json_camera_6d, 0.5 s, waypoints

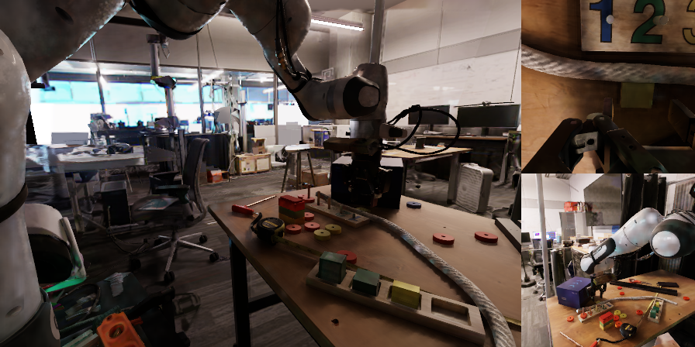R 280 74 699, 2 98 20, -53 -16 83, 52. Camera 255, -3 -98 -20
{"arm": {"position": [0.280, 0.074, 0.699], "rotation": [-0.845, 0.126, -0.519, -0.534, -0.157, 0.831], "gripper": 0.052}}

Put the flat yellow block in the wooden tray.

{"arm": {"position": [0.283, 0.091, 0.702], "rotation": [-0.849, 0.128, -0.512, -0.528, -0.160, 0.834], "gripper": 0.053}}
